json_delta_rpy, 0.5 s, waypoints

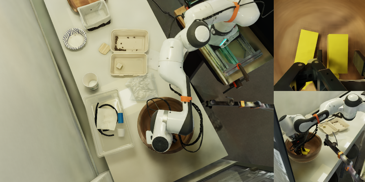R 571 361 52, -31 -11 -95, -33 94 0, 53. Camera 768 360 1296, -12 -22 -97, -87 48 0

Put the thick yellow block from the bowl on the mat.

{"arm": {"position": {"x": -0.1, "y": -0.1, "z": -0.7}, "rotation": {"roll": -0.1, "pitch": 0.0, "yaw": 0.0}, "grip": 0.15}}
